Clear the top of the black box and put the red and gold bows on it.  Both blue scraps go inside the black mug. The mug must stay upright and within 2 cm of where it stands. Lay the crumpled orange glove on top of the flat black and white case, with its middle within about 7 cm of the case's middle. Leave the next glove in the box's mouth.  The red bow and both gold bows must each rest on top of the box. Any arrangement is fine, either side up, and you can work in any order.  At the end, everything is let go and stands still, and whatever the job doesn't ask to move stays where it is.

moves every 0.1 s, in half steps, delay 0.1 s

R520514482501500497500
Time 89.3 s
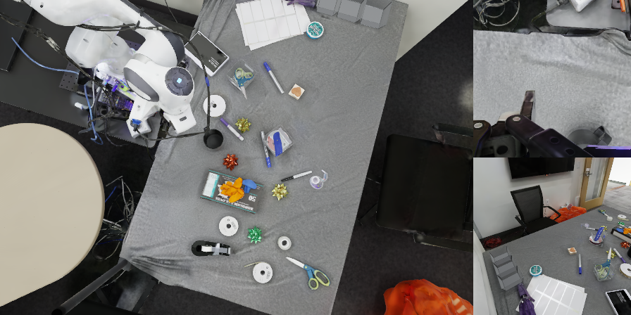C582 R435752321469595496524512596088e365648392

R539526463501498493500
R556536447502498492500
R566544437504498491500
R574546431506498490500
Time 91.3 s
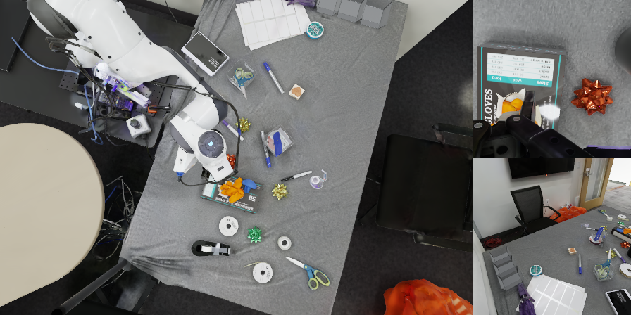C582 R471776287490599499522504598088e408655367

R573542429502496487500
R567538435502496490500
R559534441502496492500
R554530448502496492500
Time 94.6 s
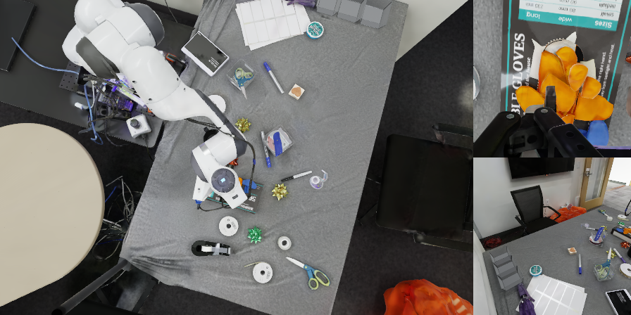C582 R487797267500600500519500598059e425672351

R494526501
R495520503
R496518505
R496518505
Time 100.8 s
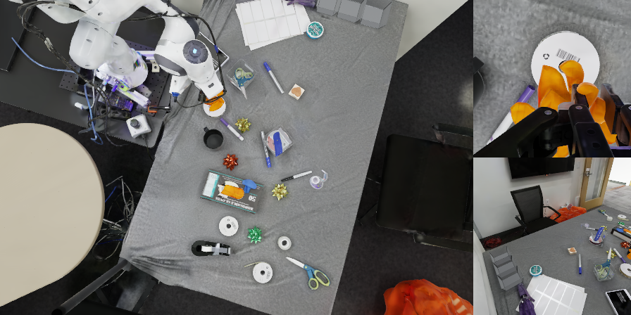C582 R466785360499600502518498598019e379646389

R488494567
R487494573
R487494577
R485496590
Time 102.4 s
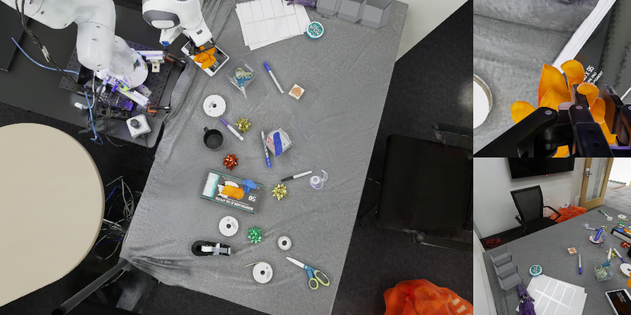C582 R456785404501600499518500598018e362649395

R486520576
R491540568
R495560562
R494580565
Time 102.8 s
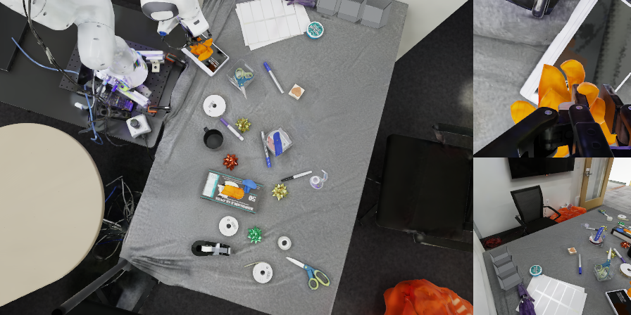C582 R454788414501600499518501598018e364648395

R494570556
R495574546503504505490
R501570536503504505490
R504568529
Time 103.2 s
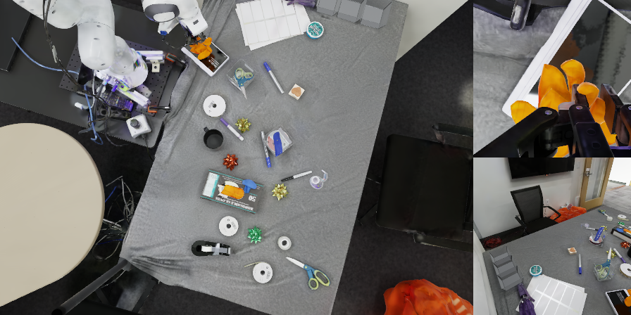C582 R452797419501600499518501598018e376647397

R508562523
R509554520
R510546519
R513538520
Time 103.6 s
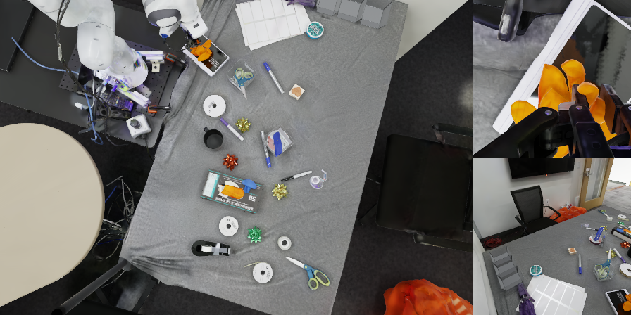C582 R451805420501600499519501598018e387647398

R515532519
R515530519
R514530518
R512530518
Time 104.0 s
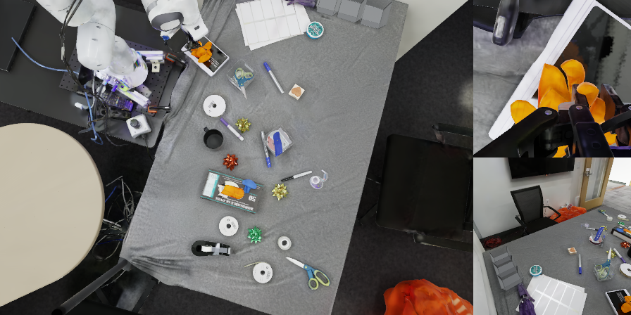C582 R451808420501600499519501598018e394648398

R511524517
R513518516
R514514513
R516510512
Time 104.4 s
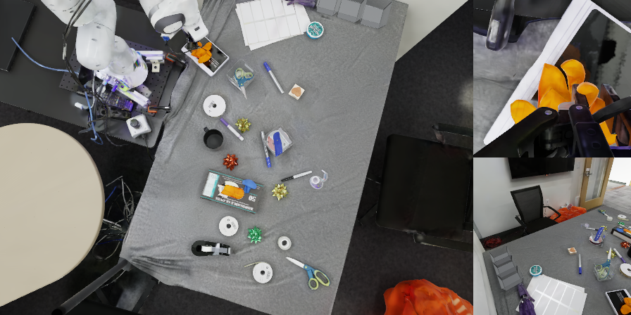C582 R451811421500600499519501598018e399649397

R515508510
R515508510
R512508510
R508506507
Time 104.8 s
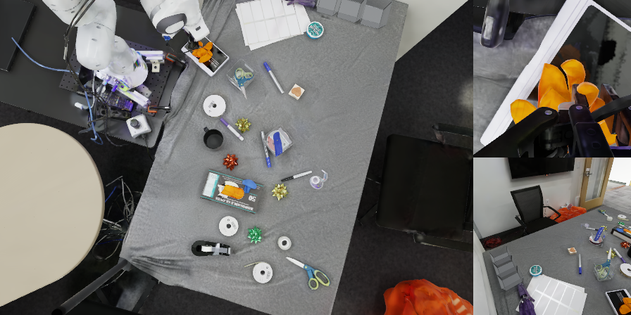C582 R452811422500600499519500598018e401649397

R505504504
R501502502
hold
hold
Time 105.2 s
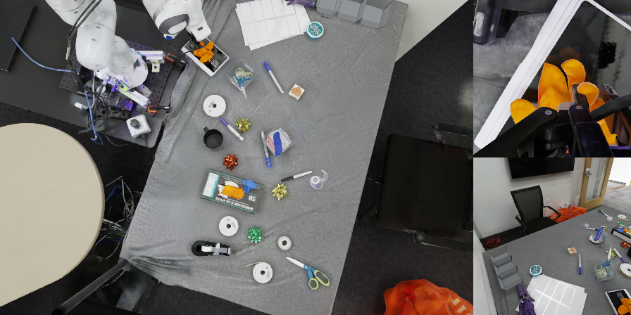C582 R453812423499600500520500598018e403650397

R499498498
R499496498
R498496496
R498498496
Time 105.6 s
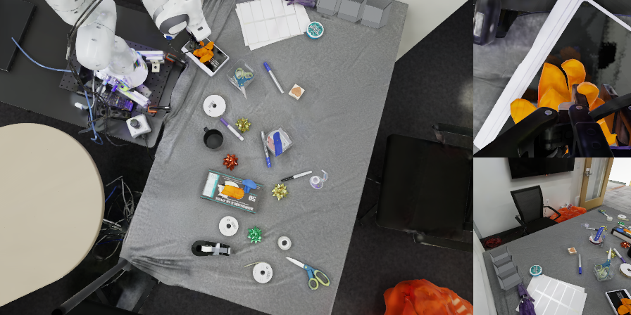C582 R453812423499600500520500598018e403650397

R498498496
R498496496
R498498496
R498496496499500498524
R498496496499500498524
R498496496499500498523
R496498497500500500514
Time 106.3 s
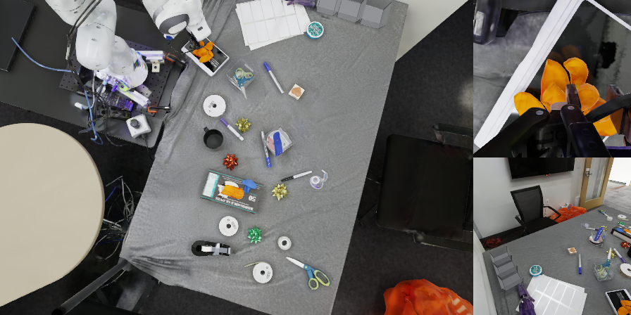C582 R453812423499600500520500598033e403650397

hold
hold
hold
hold
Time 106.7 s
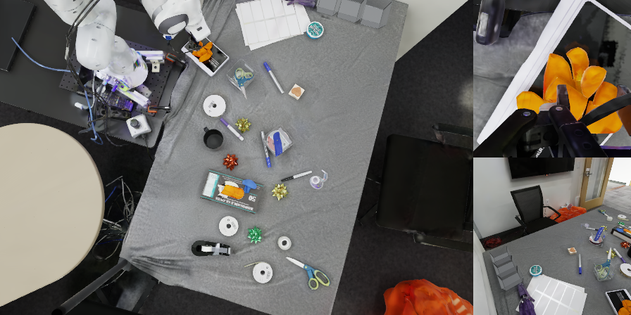C582 R453812422500600500520500598042e402650397

hold
R502460499
R503420494500502500500
R514390463e318478507
R524368435497500499500
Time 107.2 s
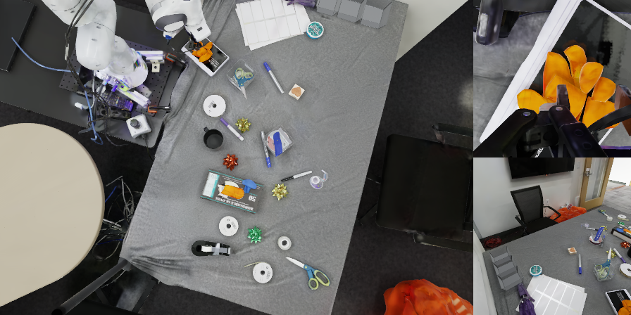C582 R453809422499600501523499597042e397649398

R532388415498500496500
R531420406
R526452404500502500500
R512480430
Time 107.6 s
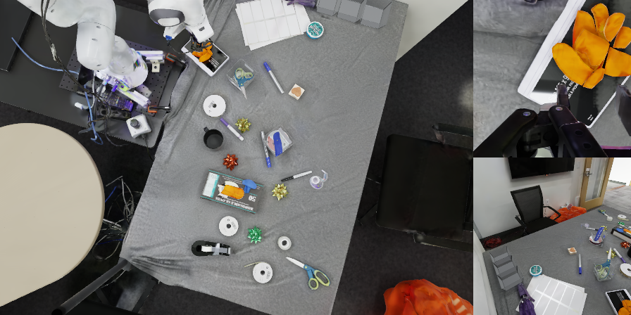C582 R459793410502600500524499597042e376647397

R516494428499500507500
R520500423499500507500
R527500411499500507500
R525500428499498507500
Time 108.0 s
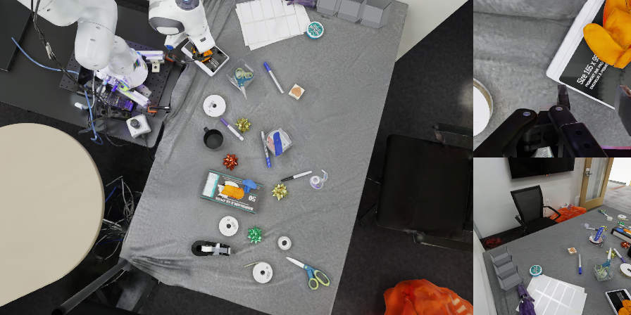C582 R462791400503600501527498596042e374647396

R531502427499498507500
R537504426499498507500
R542506414499498507500
R536506428499498507500
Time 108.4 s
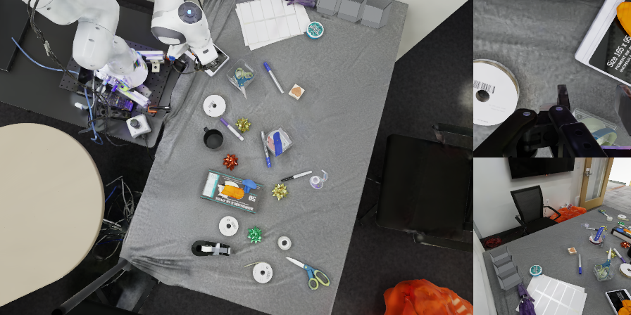C582 R465790389504600501529498596042e377647395

R537508426500498509500
R539508420500500509500
R542508409500500509500
R535508425500498509500
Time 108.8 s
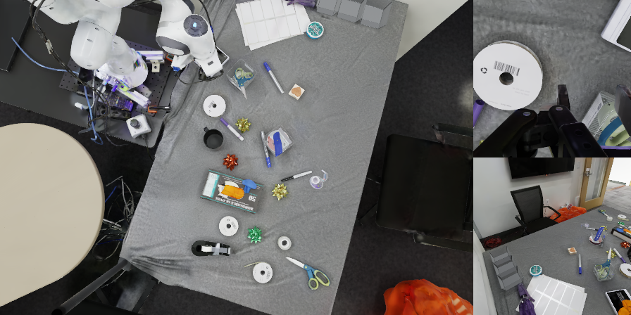C582 R470790378504600501531498595042e382647393

R535510422500498509500
R538510418500498509500
R541510408500498509500
R533510421498498510500
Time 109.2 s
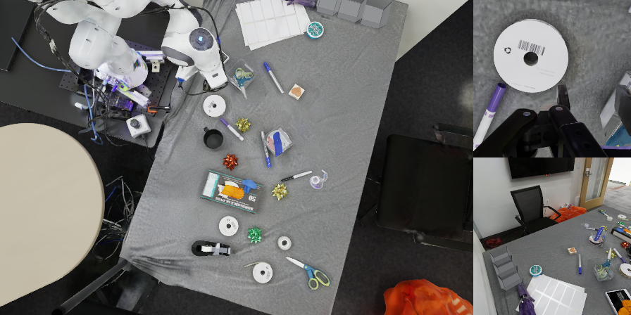C582 R474790368504600501533498594042e388647389

R533512417498498510500
R536512415498498510500
R539510404500500509500
R532510419500498509500
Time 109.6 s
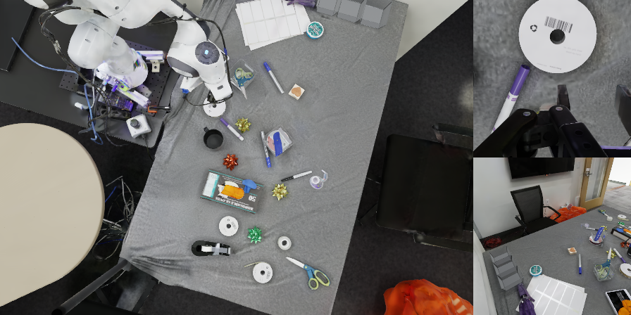C582 R479790357504600500535498594042e393648386

R532512415500498509500
R534512411500498509500
R538512402500498509500
R532512419500498509500
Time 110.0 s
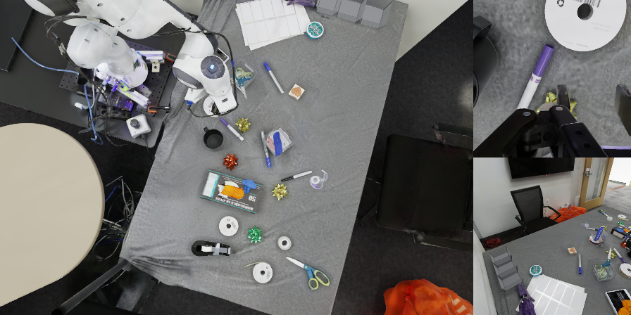C582 R483790346504600501536498593042e398649382

R532514415500498509500
R535514413500500509500
R538512402500500509500
R531512418500498509500
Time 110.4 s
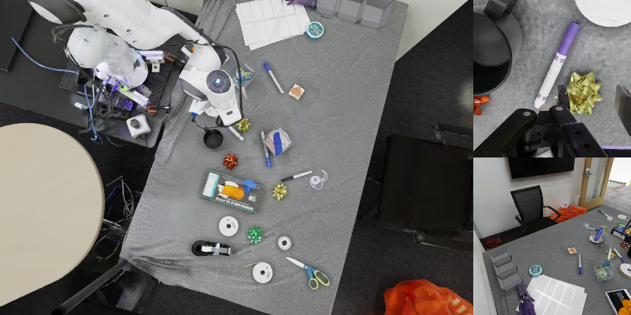C582 R487790336504600500538498592042e404651378

R532514415500498509500
R534516411500500509500
R538514402500500509500
R531514418500500509500
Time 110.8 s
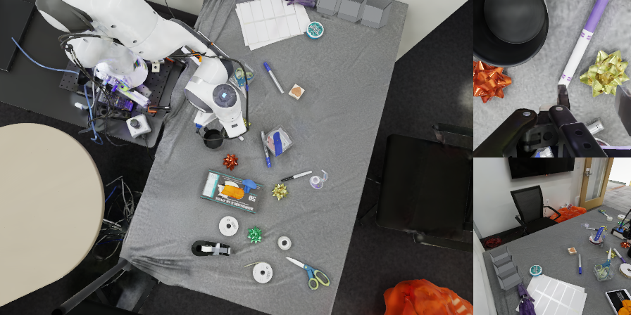C582 R491790325504600500540499592042e408653373

R533514414502500508500
R534516411502500508500
R538514402502500508500
R532514419502498508500
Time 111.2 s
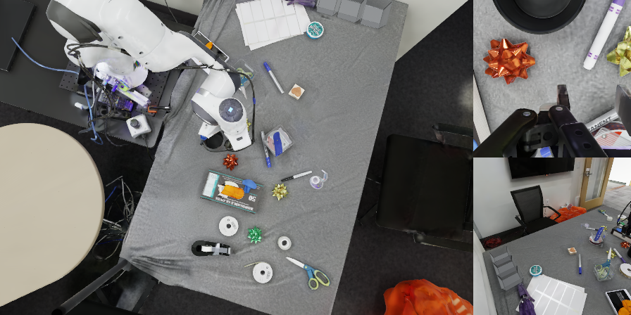C582 R496790314503600499541500591042e413656369

R534516416504500507500
R538516414504500507500
R542514405504502507500
R534514420504500507500
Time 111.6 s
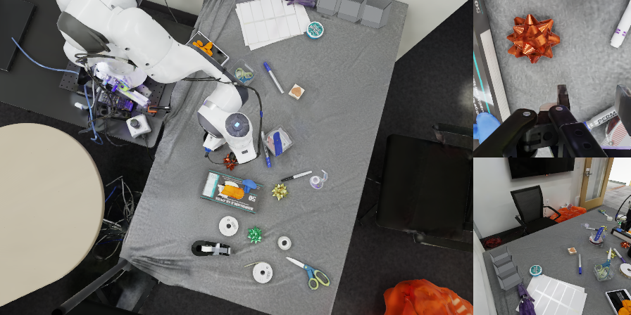C582 R500790303502600499543500590042e418660364

R537516417504500507500
R538518414505500504500
R544516404505502504500
R534516420505500504500
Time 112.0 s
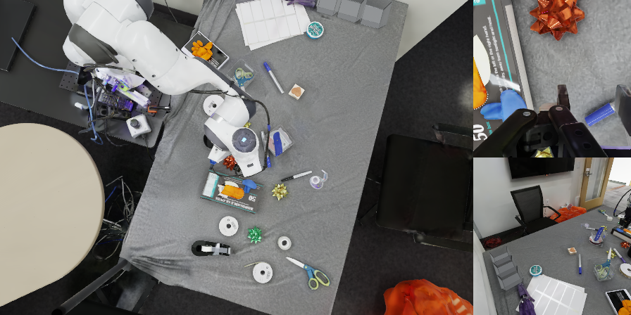C582 R504789292502600499544500590042e422665359

R536520415503500505500
R536522415503500505500
R538522414503502505500
R536522419503502505500
